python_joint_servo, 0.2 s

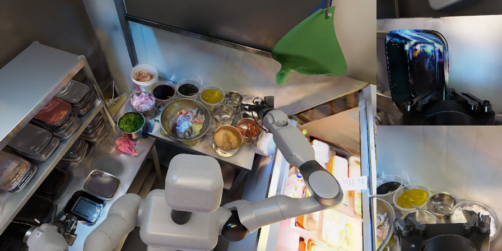R joints -86 -34 51 96 121 -25 2, 658 -321 302, 78 22 -58, 27 -96 -1, 88. L joints 18 78 79 -127 42 -31 -10, -11 531 88, 38 12 -92, -90 26 -34, 7. Camera -158 -19 1276, 54 2 -84, 9 -100 3
right.servo_j([-1.509, -0.599, 0.889, 1.669, 2.112, -0.431, 0.030])
right.gripper.move(0.088)
left.servo_j([0.312, 1.361, 1.382, -2.215, 0.739, -0.541, -0.169])
left.gripper.move(0.007)

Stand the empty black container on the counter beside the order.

left.servo_j([0.297, 1.306, 1.451, -2.202, 0.773, -0.474, -0.186])
left.gripper.move(0.000)
